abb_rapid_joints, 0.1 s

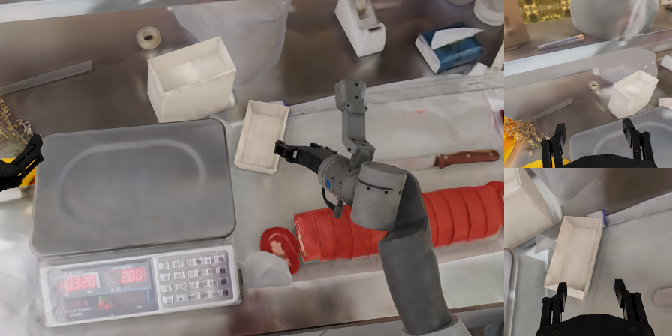R joints 6 -2 -11 -101 45 57 -33, 516 -81 98, 68 25 -69, -1 -94 -35, 60. L joints 13 29 -29 -125 -30 46 -25, 469 331 300, 93 -26 -27, -27 -96 0, 72. Camera 120 47 868, 43 -5 -90, -12 -99 0
T_ROB_R: MoveAbsJ [6.5,-2.2,-11.3,-101.2,44.6,57.4,-33.2], vmax, fine, tool0;
T_ROB_R: g_MoveTo 60.2;
T_ROB_L: MoveAbsJ [12.6,28.5,-29.0,-125.1,-29.8,46.0,-25.3], vmax, fine, tool0;
T_ROB_L: g_MoveTo 72.4;

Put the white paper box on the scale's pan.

T_ROB_R: MoveAbsJ [9.4,-5.2,-12.2,-95.3,46.0,52.2,-39.3], vmax, fine, tool0;
T_ROB_R: g_MoveTo 25.7;
